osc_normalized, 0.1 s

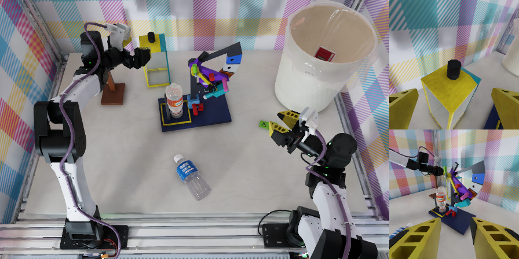R 269 -233 243, 69 72 3, 72 -69 -1, 37. L 585 186 231, 74 -64 -22, -63 -77 11, 92. Camera -166 -6 948, 50 1 -87, -1 -100 -1

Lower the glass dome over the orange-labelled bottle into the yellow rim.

[0.000, 0.000, 0.000, 0.000, 0.000, 0.000, 0.21, -0.003, -0.002, -0.007, 0.001, 0.003, -0.005, -0.99]
